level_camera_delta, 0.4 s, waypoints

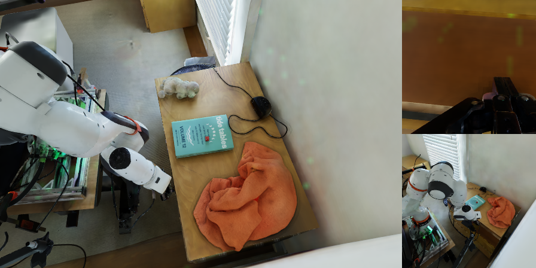R -130 1021 283, 34 94 -2, -23 10 97, 0. Camera 967, -1 89 46, 100 1 0

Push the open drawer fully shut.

R523504497502503497500
